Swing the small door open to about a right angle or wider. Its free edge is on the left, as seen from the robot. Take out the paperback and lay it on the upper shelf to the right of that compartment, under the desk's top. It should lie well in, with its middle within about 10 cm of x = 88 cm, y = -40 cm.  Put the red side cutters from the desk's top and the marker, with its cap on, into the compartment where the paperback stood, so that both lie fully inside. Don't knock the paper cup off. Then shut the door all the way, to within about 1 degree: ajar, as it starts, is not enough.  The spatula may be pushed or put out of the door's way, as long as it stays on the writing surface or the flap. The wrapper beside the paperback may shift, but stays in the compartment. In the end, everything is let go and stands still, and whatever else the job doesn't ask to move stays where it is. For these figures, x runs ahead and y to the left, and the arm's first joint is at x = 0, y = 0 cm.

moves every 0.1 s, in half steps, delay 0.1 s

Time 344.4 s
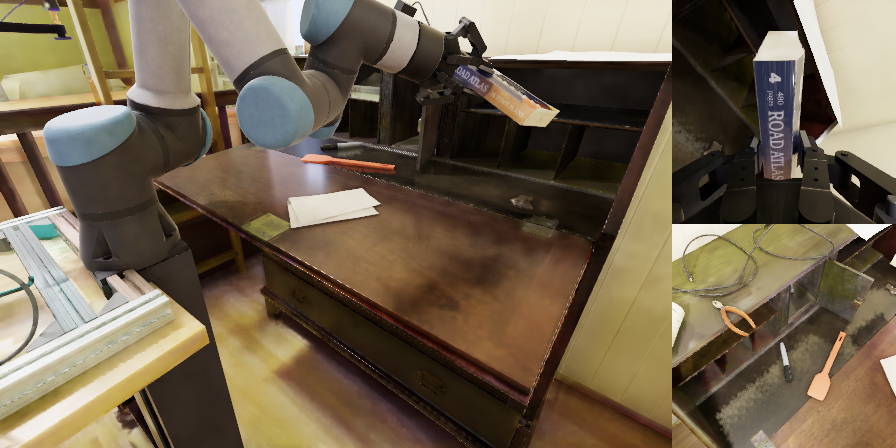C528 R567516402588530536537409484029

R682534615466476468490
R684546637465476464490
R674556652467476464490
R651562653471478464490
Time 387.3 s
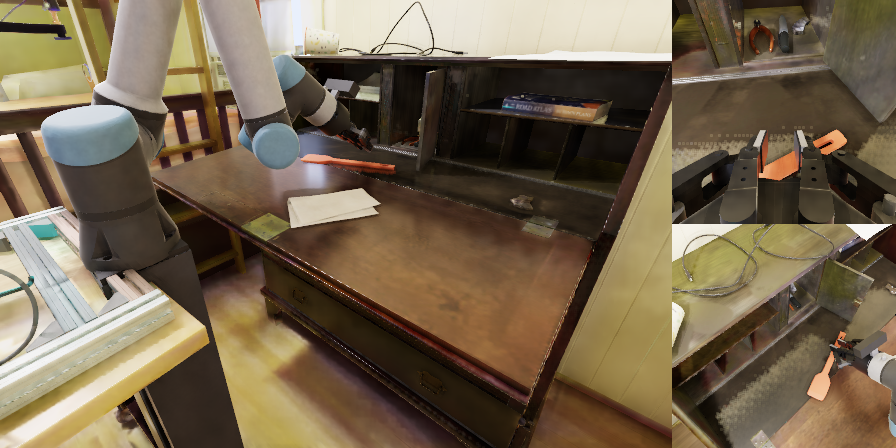C528 R518559458560562551565501424025

R624454411507472496500
R642434383512468490500
R646414361517468485500
R638402349520472482500
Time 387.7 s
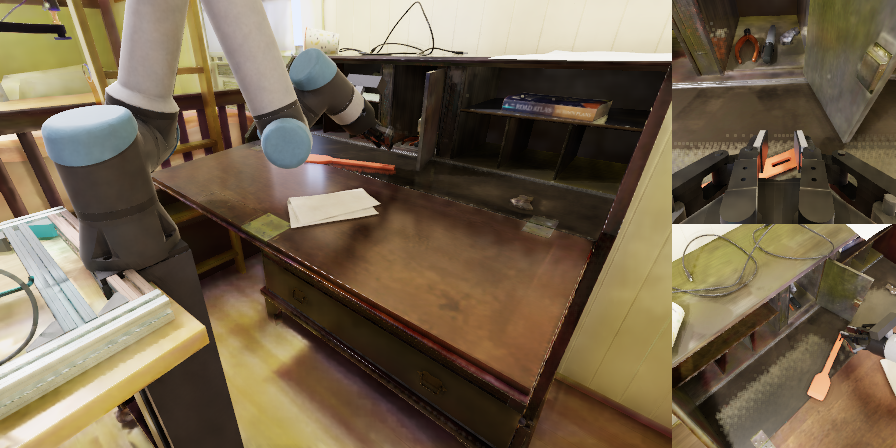C528 R532554447554560560573502432025

R619400354519476480500
R589414379515484481500
R560438417511490487500
R535462448506494490500
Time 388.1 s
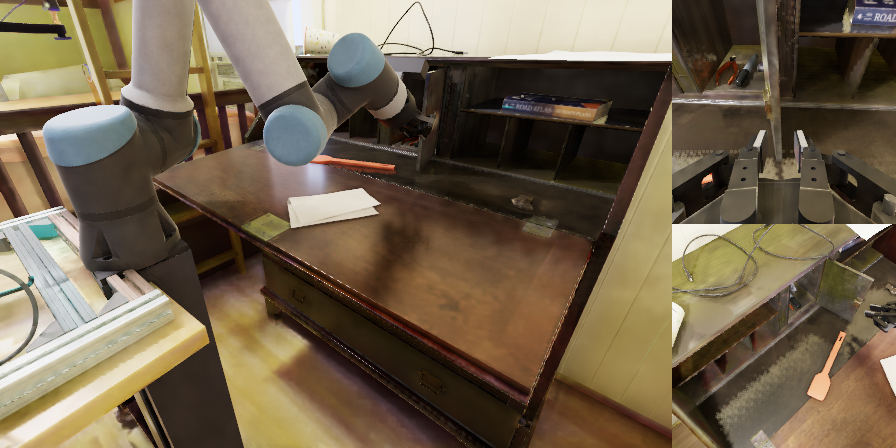C528 R545544431552551569579501439025

R520478474503496495500
R511488487
R507494494
R505496496
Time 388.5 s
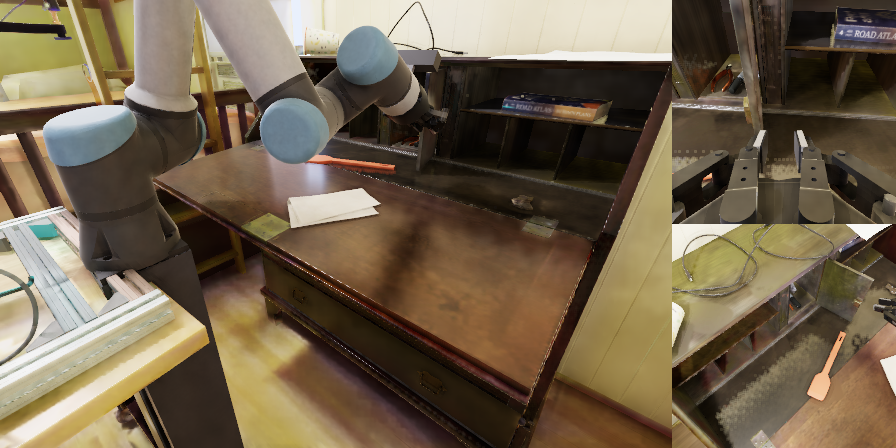C528 R547541428552549570580501440025

R504498499
R504498499
hold
hold
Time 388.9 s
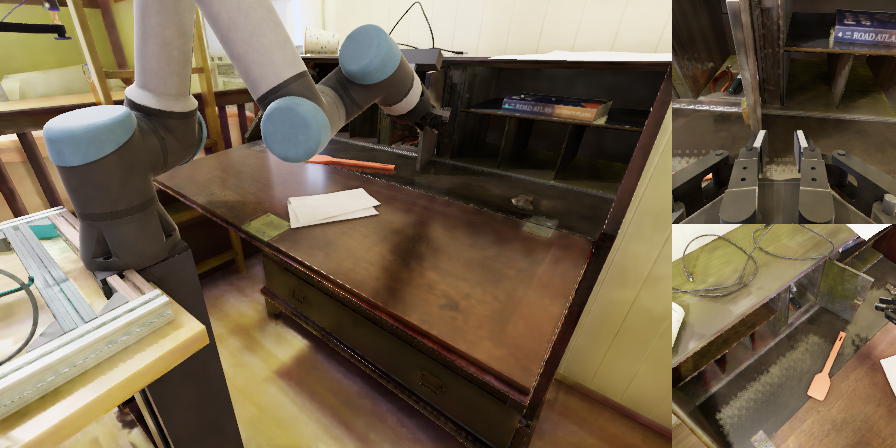C528 R548541428552549570580500440025

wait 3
R507498510502496499500
R516496518503490497500
R524494526505484496500
R528494532507480496500
R531496535507478496500
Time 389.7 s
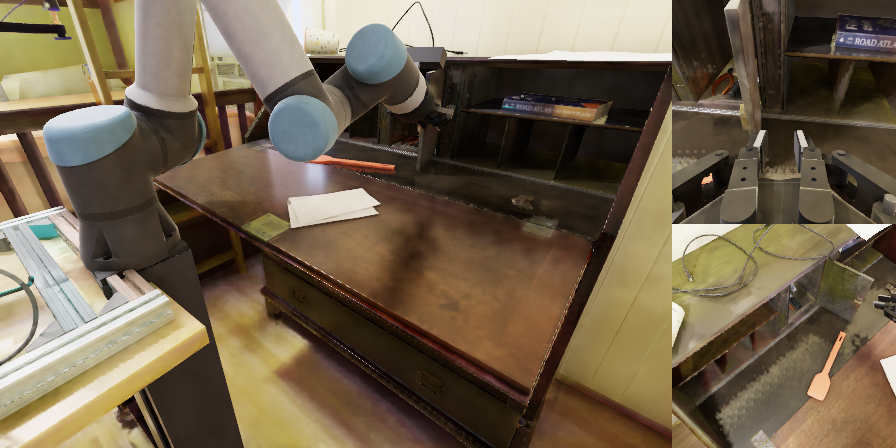C528 R550540430550547573583500444025

R525498528508482498500
R523498531508482498500
R524498533508484498500
R524496535508482498500
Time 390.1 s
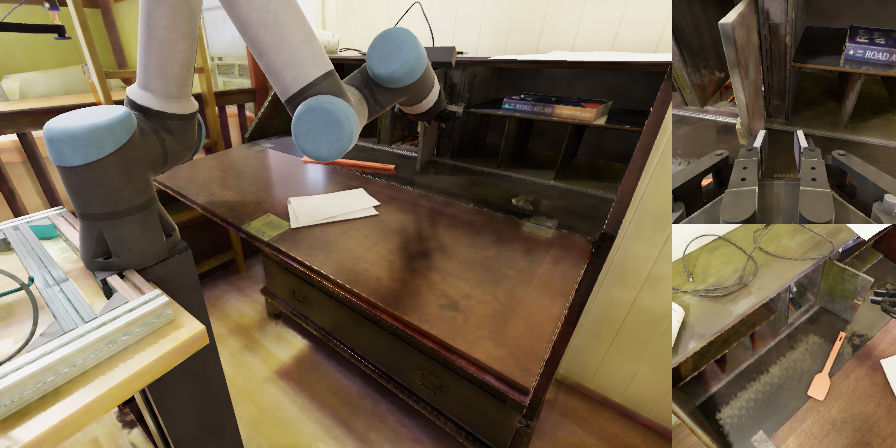C528 R553539433545544578587500450025

R525496539508480498500
R525496539508480498500
R516498543506486498500
R507498546506492498500
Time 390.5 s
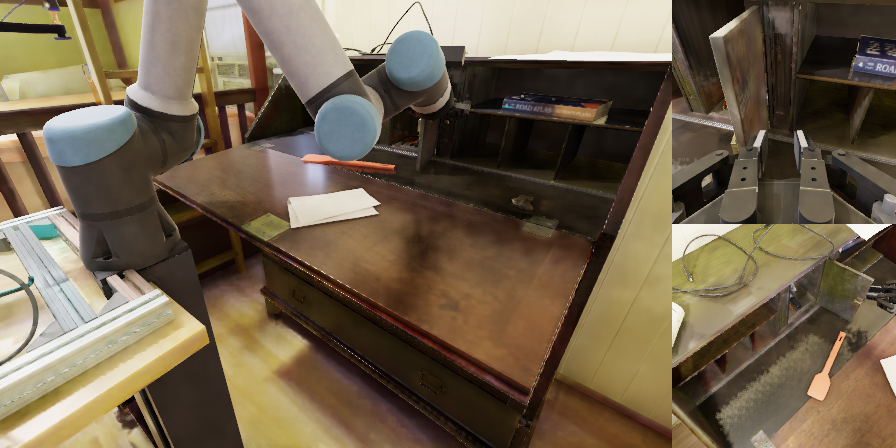C528 R556538437539541582590500457025

R499500548
R493500550
R491500550502502499500
R489500551
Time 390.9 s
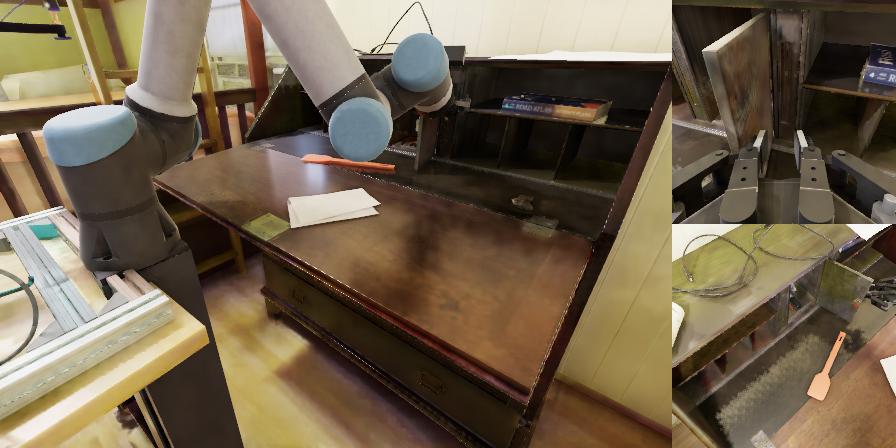C528 R556537443538539584591500458025

R487502549502504499500
R483502549502506499500
R480502547502506499500
R478504548502508499500
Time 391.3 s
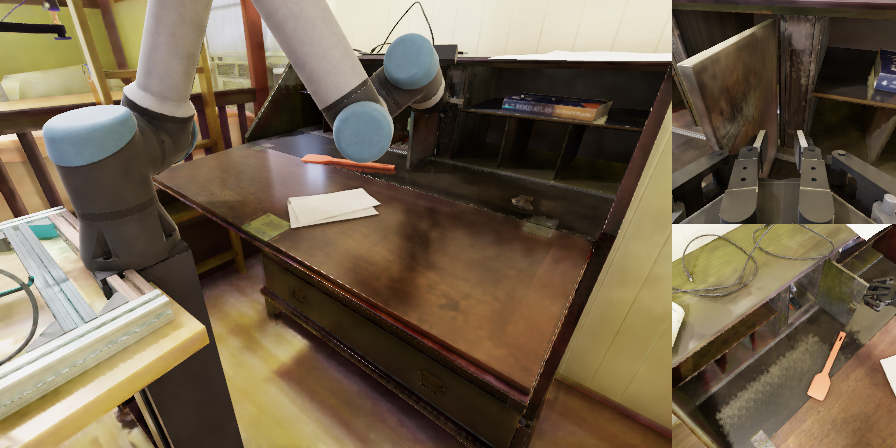C528 R555536448540539583590499456025

R478504548501508502500
R476506548501508502500
R476506546501508502500
R478506539501508502500
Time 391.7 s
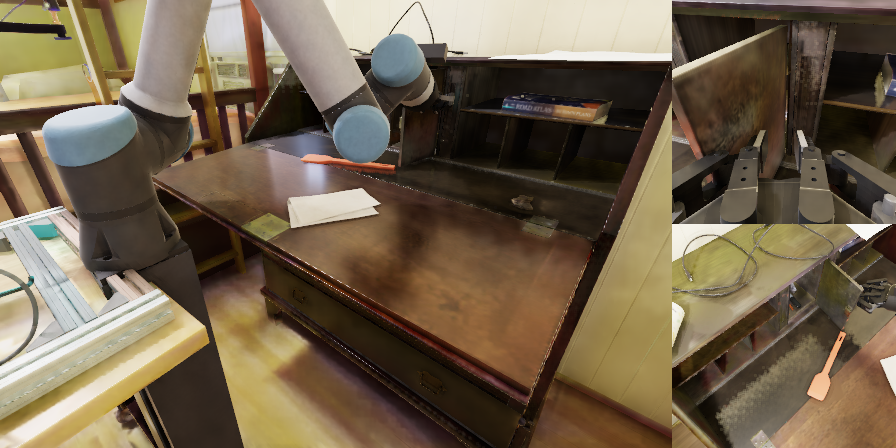C528 R553536454543538582588499453025

R480506539501508502500
R480506541501510502500
R479508543501510502500
R478508546501512502500
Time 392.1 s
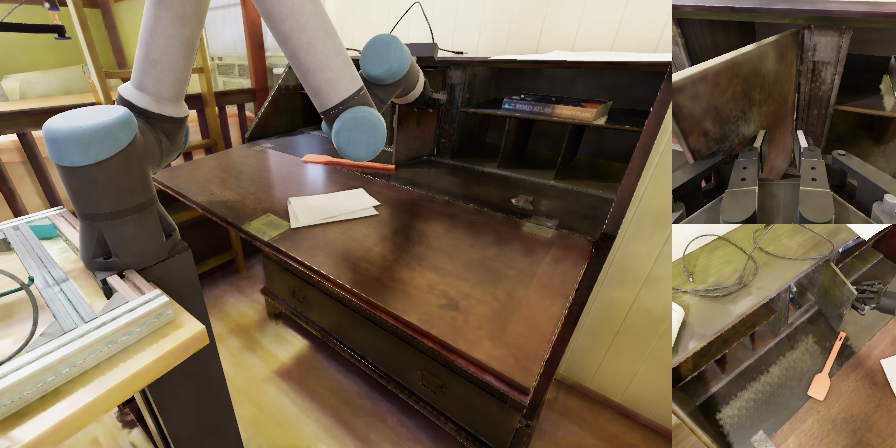C528 R551535458546538580587499450025

R478508546501512502500
R478508548501512502500
R480508541501510502500
R480508541501512502500
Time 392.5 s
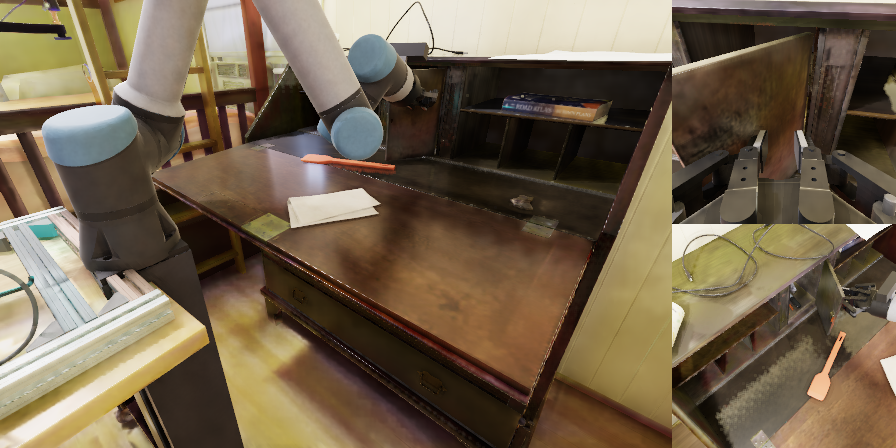C528 R549535464550538578584499446025

R483508542501514502500
R481508545501516502500
R482508547501518502500
R483508549501518502500
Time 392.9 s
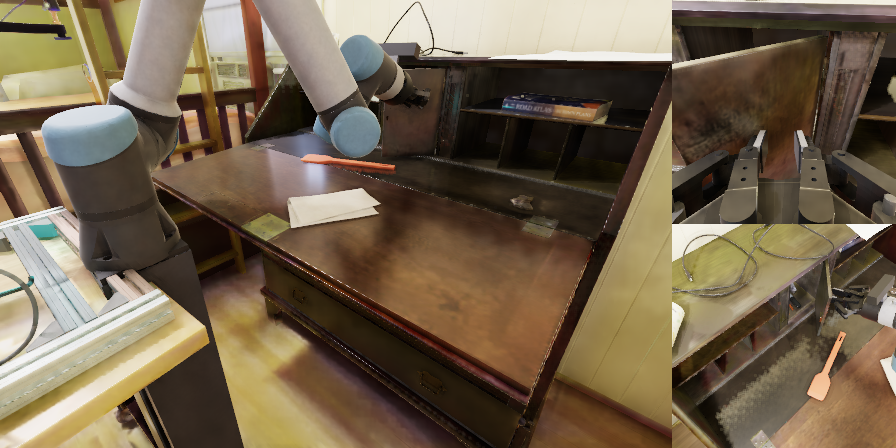C528 R548535468554538575581499441025

R486508539501514502500
R489508541501518502500
R491506542500520500500
R492506544500524500500
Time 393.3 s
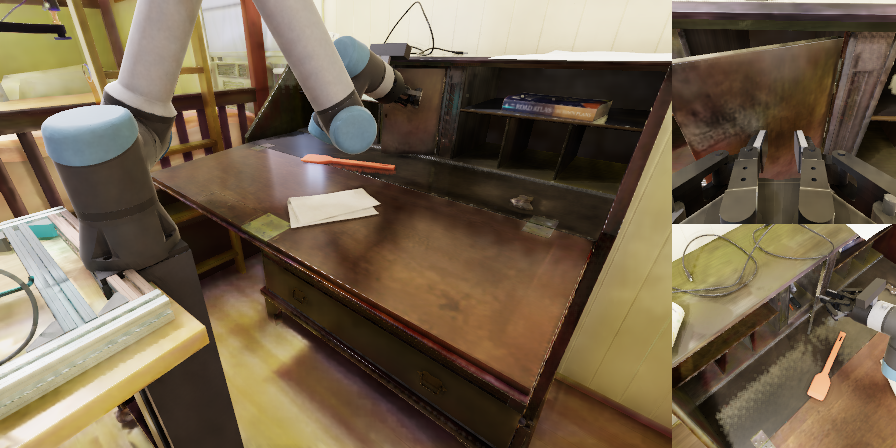C528 R546535473560538570576500435025

R494506545500524500500
R495506541500522500500
R496506538500520500500
R496506537500520500500
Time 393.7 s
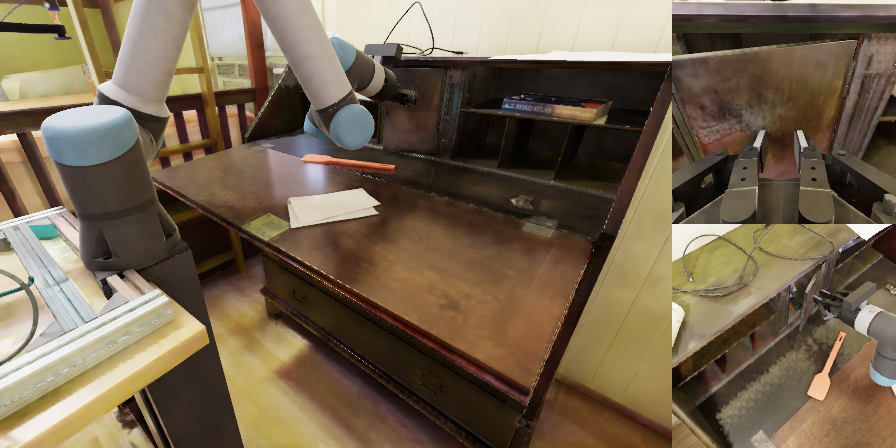C528 R545535478567538564569499428025

R497506534501520502500
R497506532501518502500
R496506530501518502500
R497506528500516500500
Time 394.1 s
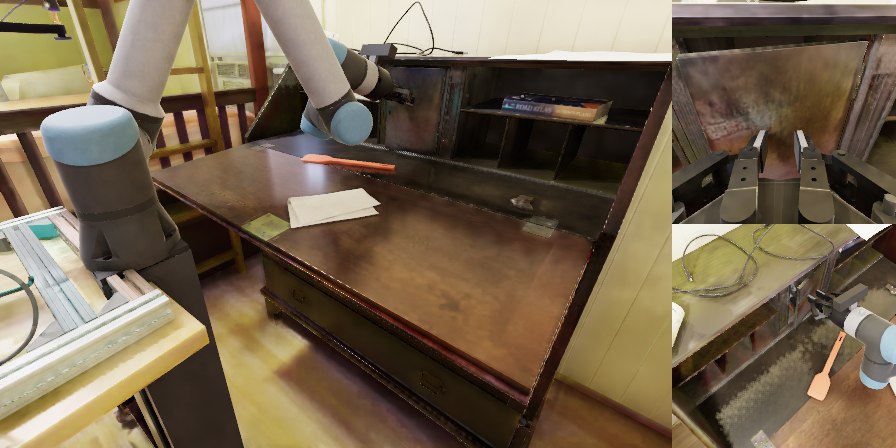C528 R545535482572538558563500422025

R497506526500514500500
R498506521500512500500
R497506519500508500500
R497506518
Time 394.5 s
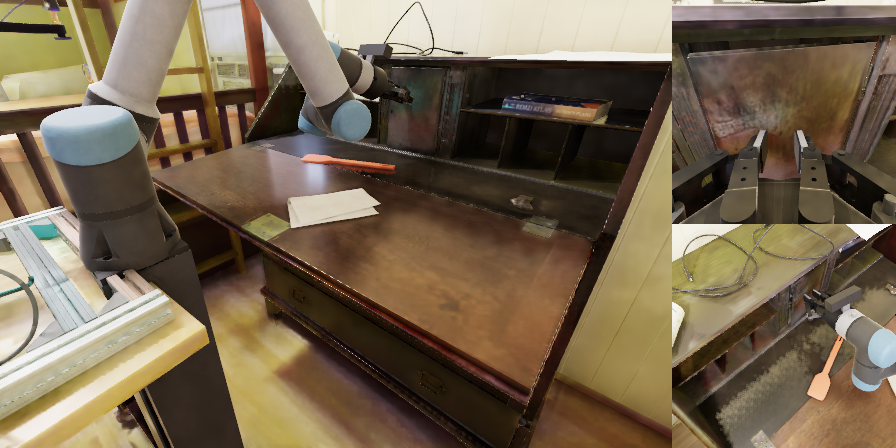C528 R545535485575537554559500419025

R497506518
R496508516
R496508516
R497508513
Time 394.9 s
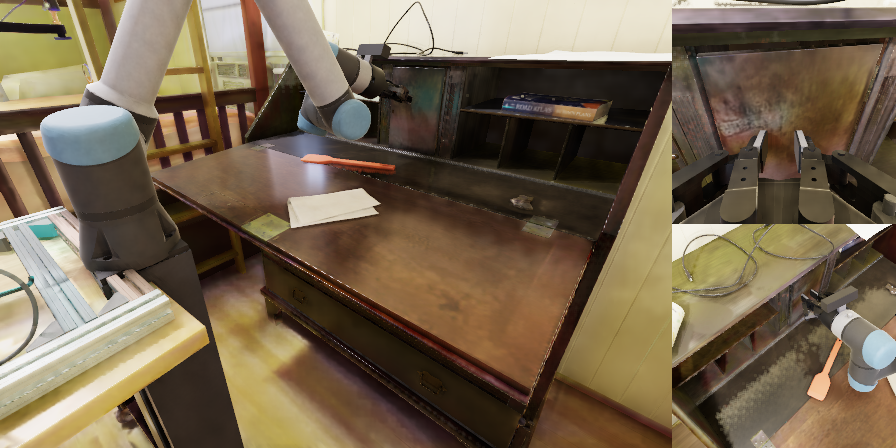C528 R545535487576537553558500418025

R497508513
R497508511
R497508511
R497508511
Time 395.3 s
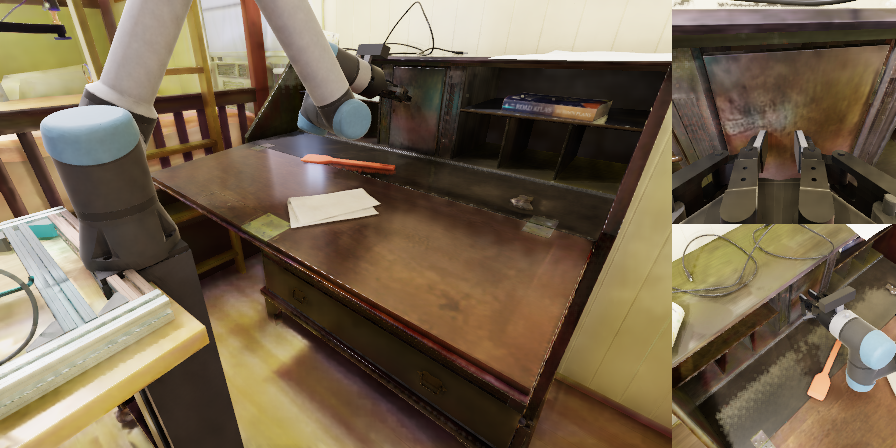C528 R545535488576537553558499418025

R497508511
R497510511
R497510511
R497510511
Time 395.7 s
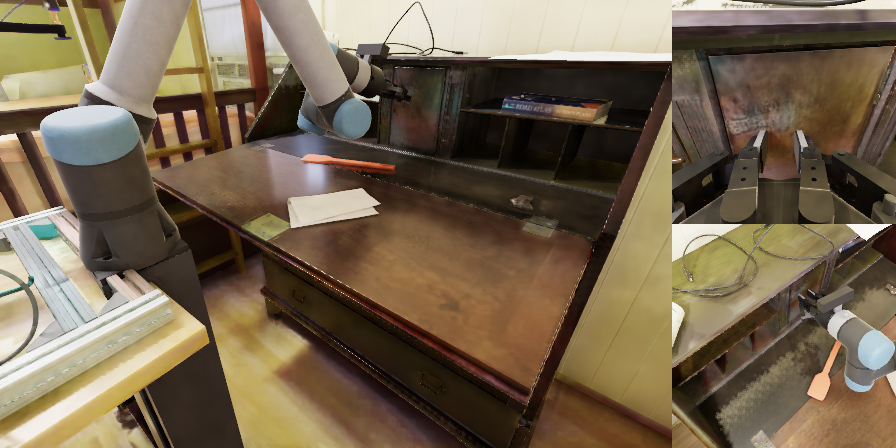C528 R545535489576537553558499418025

R497508511
R497508511
R498508509
R498508509
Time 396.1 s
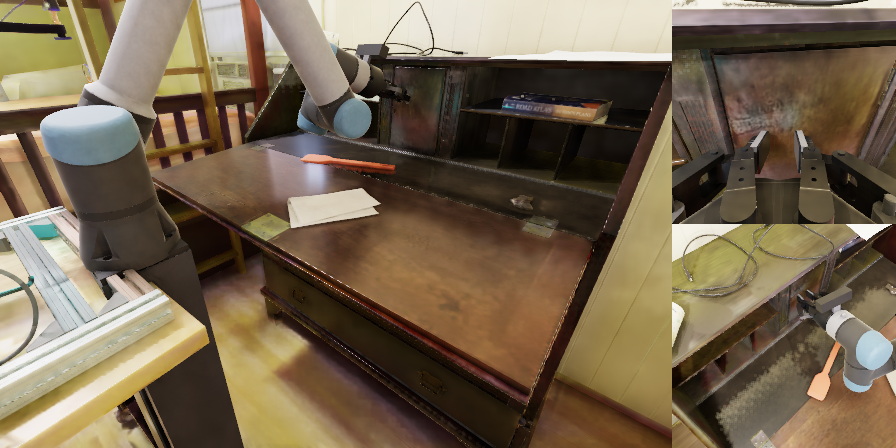C528 R544535490576537553557499418025

R498508507
R499508504
R499508504
R499508504
R499508504
R499506502
R498504501
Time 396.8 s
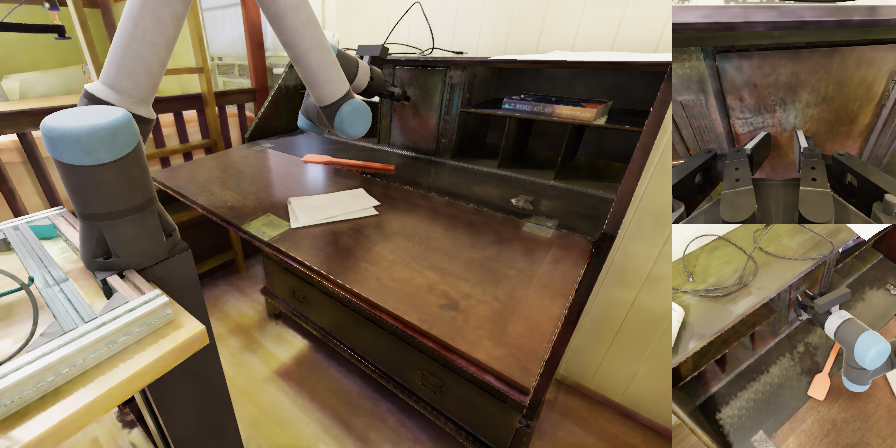C528 R544535491576537553558500418025

hold
hold
hold
R493496490500500500516
R488490480500500500516
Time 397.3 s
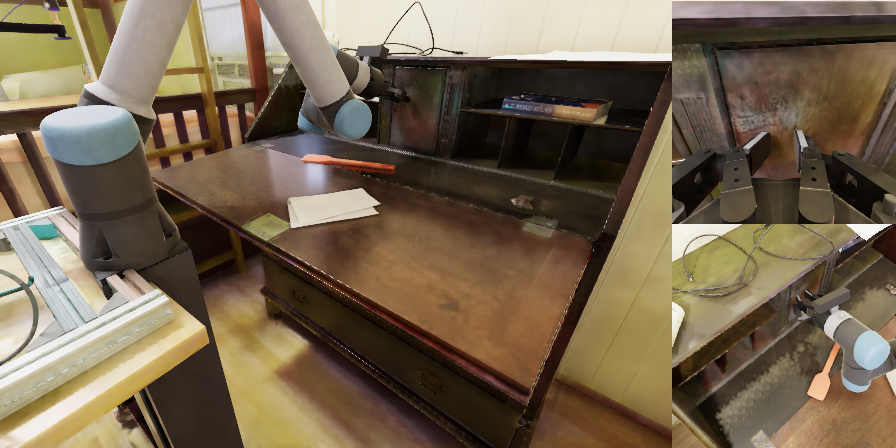C528 R544536491576537553558500418025

R484486471500500500516
R481480464500500500516
R481478462500500500505
R481472462502500499522
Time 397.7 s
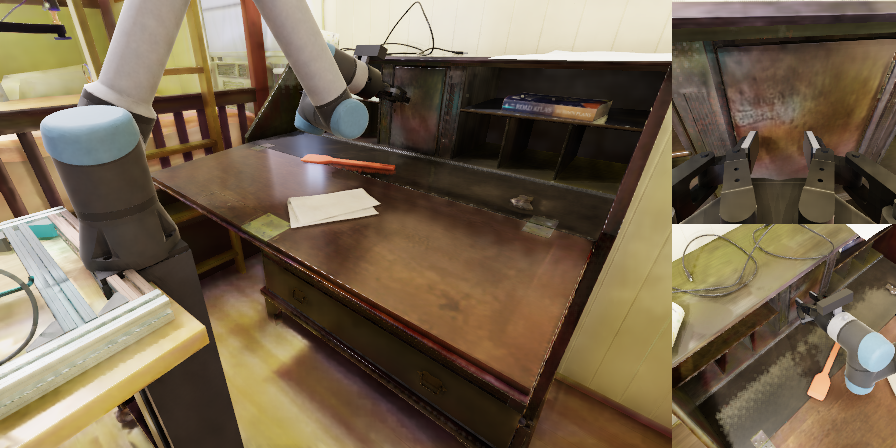C528 R542535488575538554558500418041

R479470462501502498522
R478466465501502498522
R476466467499502498522
R476464467499500498533
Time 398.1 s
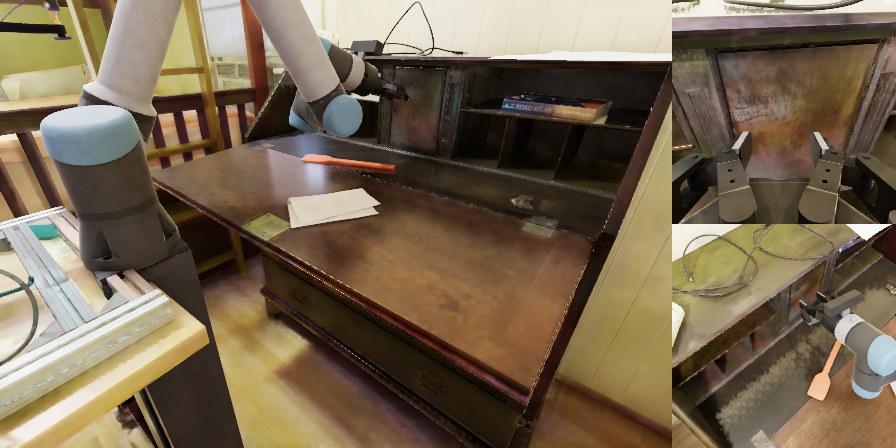C528 R540532484575538553558500418063

R474464466499500498522
R474464466499500498522
R476464467499500498522
R482472474499500498510
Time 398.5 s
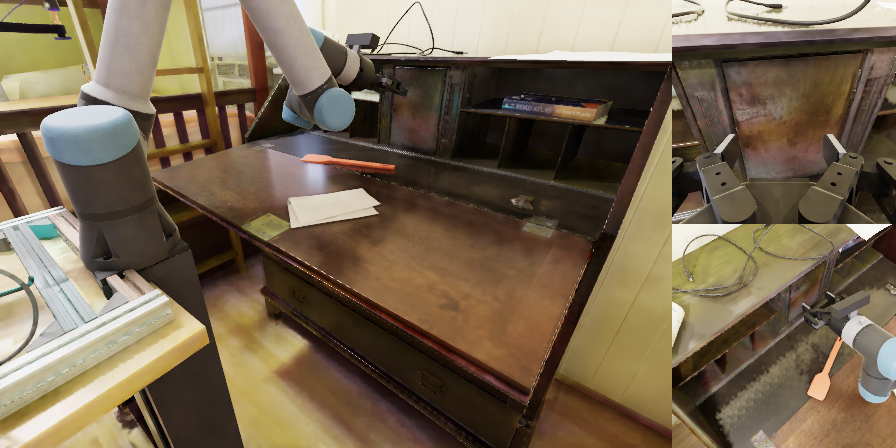C528 R537529480575538554558500418085

R488478480
R494486487
R497490490
R498492492
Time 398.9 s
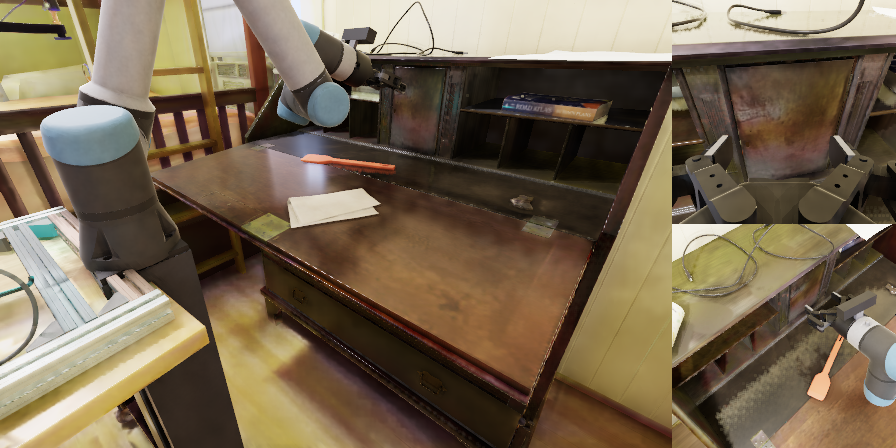C528 R535527479575538554558500419084

R498494494
R499494496
R499496496
R501496498
